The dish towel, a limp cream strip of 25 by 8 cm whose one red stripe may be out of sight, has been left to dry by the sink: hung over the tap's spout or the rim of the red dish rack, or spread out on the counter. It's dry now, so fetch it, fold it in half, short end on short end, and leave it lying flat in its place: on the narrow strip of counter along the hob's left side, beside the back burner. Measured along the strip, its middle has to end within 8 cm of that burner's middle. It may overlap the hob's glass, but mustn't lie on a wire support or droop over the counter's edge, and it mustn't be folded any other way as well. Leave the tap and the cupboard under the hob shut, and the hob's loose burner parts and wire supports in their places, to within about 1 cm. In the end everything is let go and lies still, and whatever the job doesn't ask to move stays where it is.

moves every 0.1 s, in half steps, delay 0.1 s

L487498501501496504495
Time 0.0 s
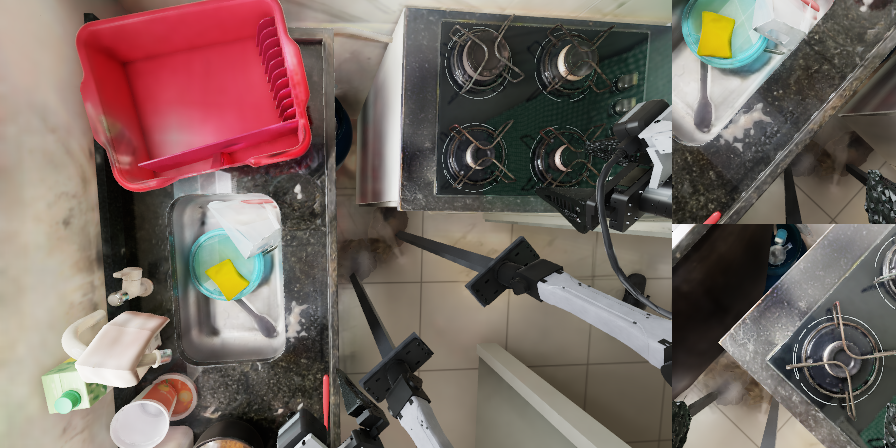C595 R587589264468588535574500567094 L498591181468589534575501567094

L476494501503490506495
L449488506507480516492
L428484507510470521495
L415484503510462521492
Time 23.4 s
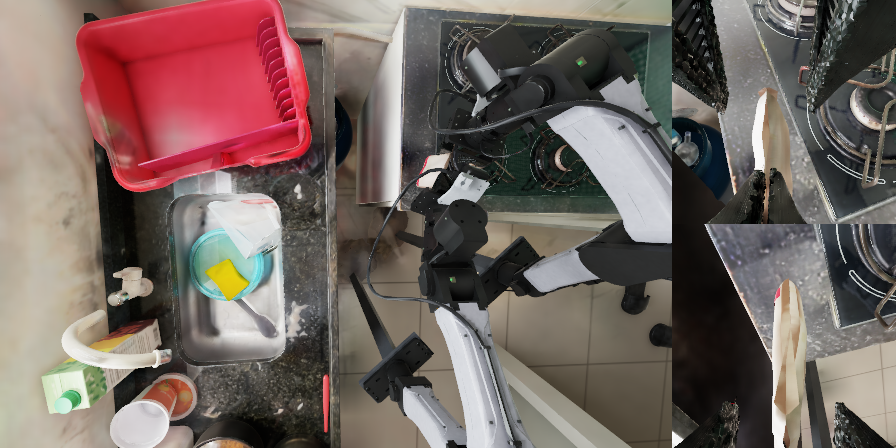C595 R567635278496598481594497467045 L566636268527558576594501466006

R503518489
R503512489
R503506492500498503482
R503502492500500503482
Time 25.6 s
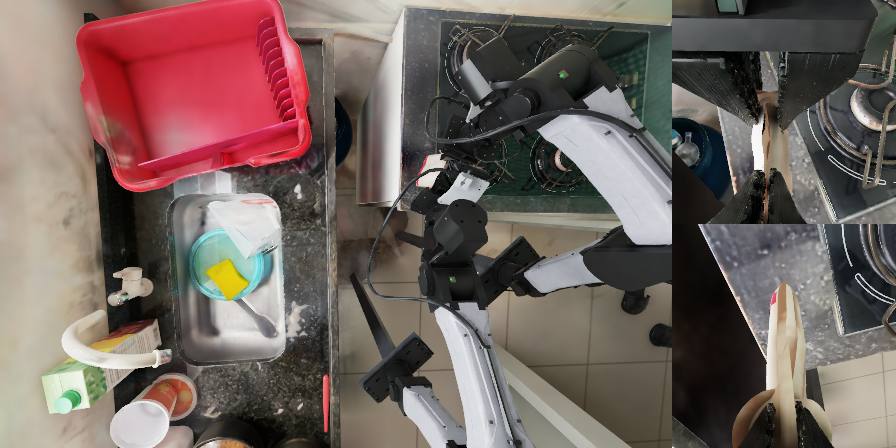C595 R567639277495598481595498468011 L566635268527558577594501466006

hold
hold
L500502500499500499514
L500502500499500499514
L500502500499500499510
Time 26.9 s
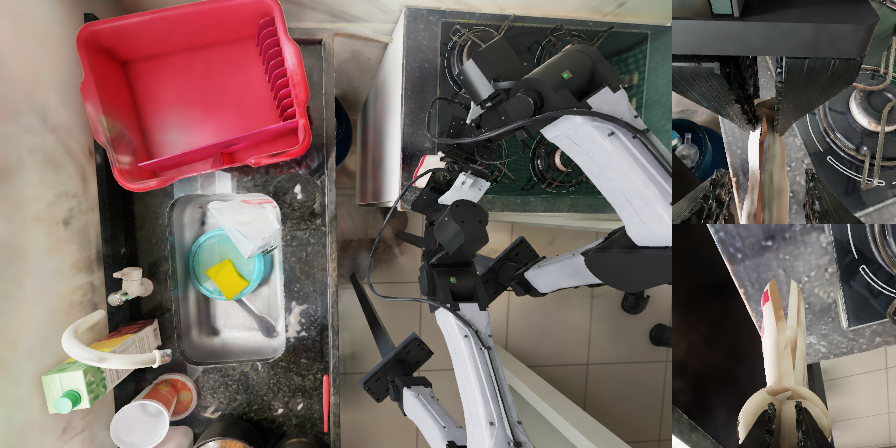C595 R567638276493598480594500467011 L566635268527558577594501466037

R504504504 L500506500
R501504507501496496490 L499502496499500499505
R500504508503494497490 L496498490499500499505
R499506527504478501490 L491484472
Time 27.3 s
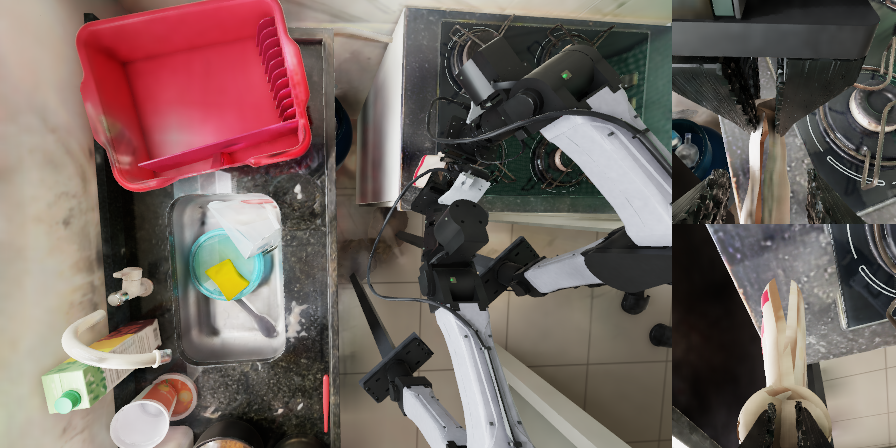C595 R567638276494598480595500468011 L566635268527558577594501466040

R496506544506462506490 L487472453
R489508565510440504490 L477454435500498500500
R492516576511426500490 L467438428
R494522582517420486490 L458428426507490501500
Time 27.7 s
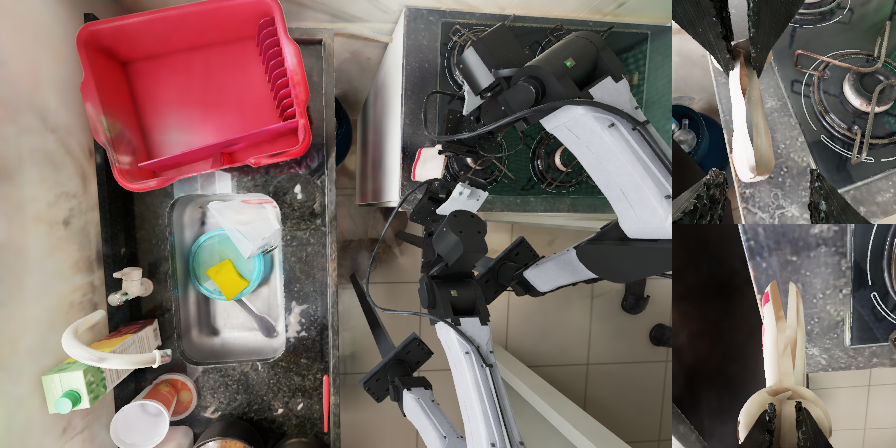C595 R564636282493598483599505487011 L564634261527562574594499467041

R501524581521418473490 L452428424510486501500
R504522581528420460490 L446436421507480501500
R504522578534420452490 L438444418506472503500
R501520575535420448490 L435446418504468501500
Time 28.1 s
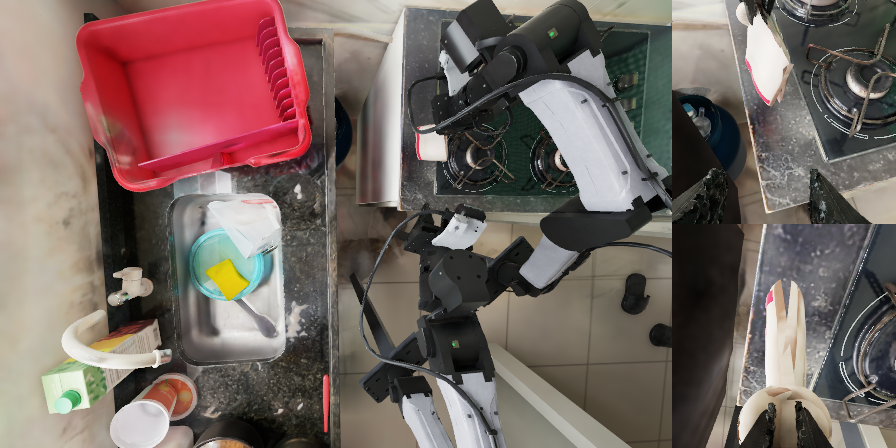C595 R563637293506600493597496524011 L557625248521561577596499474041

R506518576537420443490 L432448418504466501500
R513518586535422442490 L431450422504468501500
R517516596534424438490 L433454425504468501500
R517516605534424435490 L448464439504474501500
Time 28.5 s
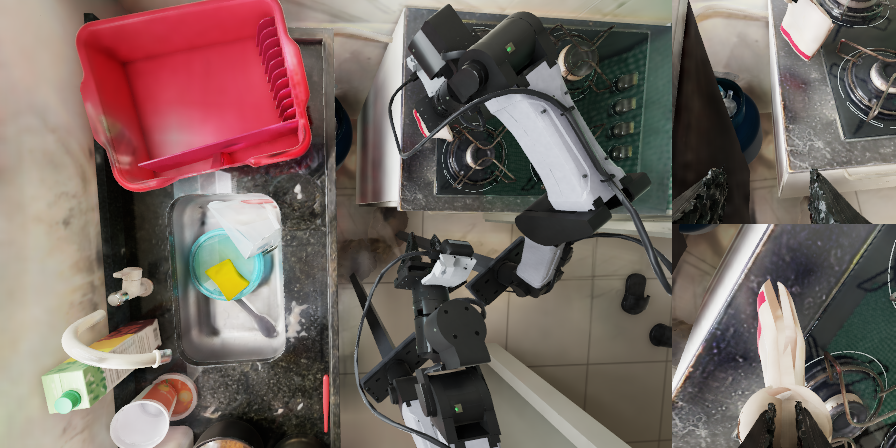C595 R562638304527594521574466559011 L546616234507561579600499491041

R518516609531426432490 L460474455504480501500
R521518606528430429490 L476486473503488503500
R524524600524434428490 L486496483501492501500
R527530603523442432490 L490498487
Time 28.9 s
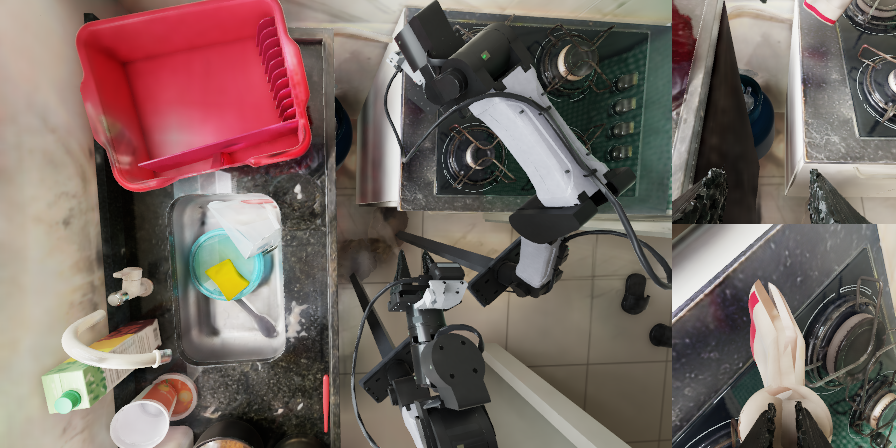C595 R561639320532582548545442568011 L542613230502560580600500498041

R530522603521450439490 L492498489
R533514606521462448490 L492498489
R538514609520470455490 L493498487
R537532602513480462490 L494496492
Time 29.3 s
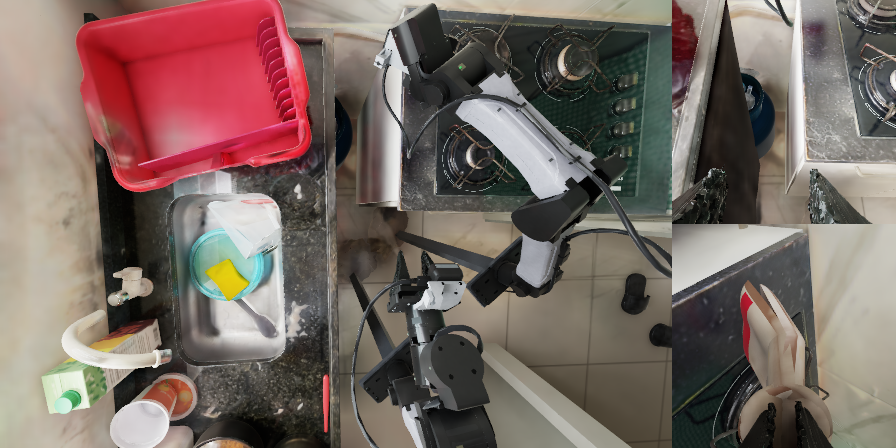C595 R559641338529565570515424564011 L542613229501560580600500499041

R533564589504488465490 L496498496
R524580561499494470490
R517566540501500479490
R513542501504502487490
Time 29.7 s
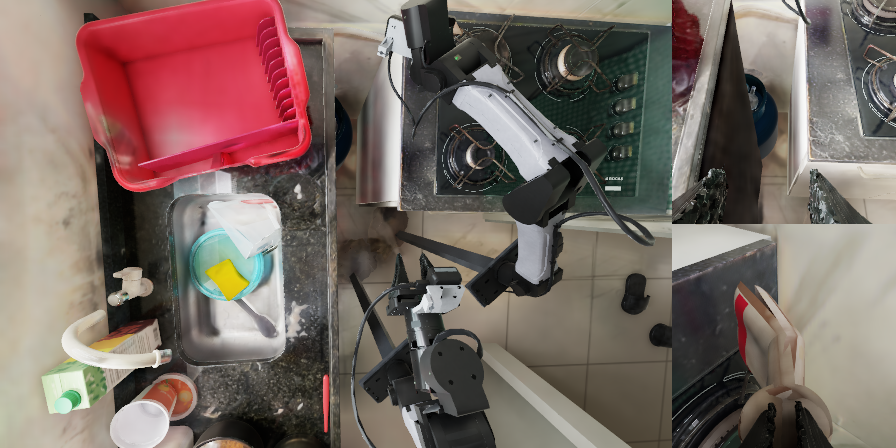C595 R562649351530559575499421562011 L541613228500560580600500500041

R511534477506504492490
R518544448501506490490
R514530438501506493490
R504512436506506497490
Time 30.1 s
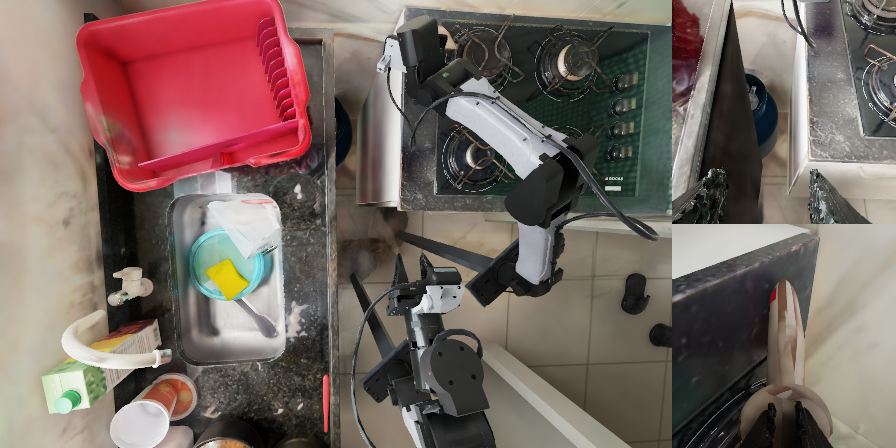C595 R564660345531559574496423563011 L541613228500560580600500500041

R504506439510508499490
R504508448511508500490
R504514450511508500490
R504518456511508500490
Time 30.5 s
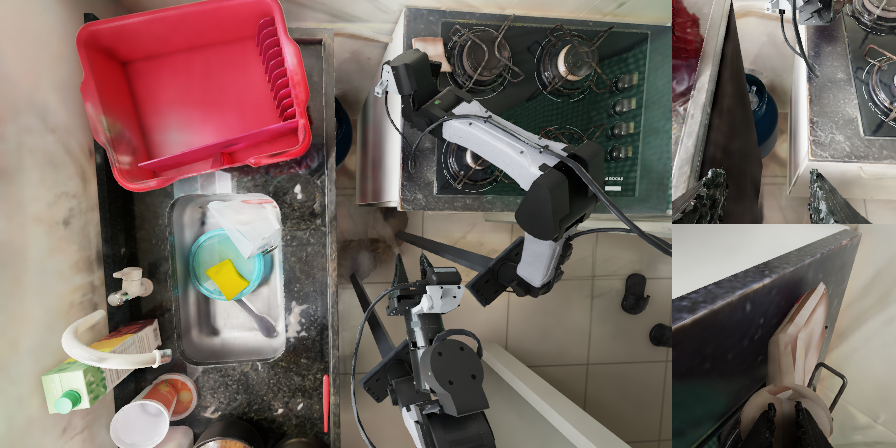C595 R564664335531558575496421562011 L541613228500560580600500500041

R504518462510508499490
R503510472510508499490
R503508477507506499490
R503506483504506499490
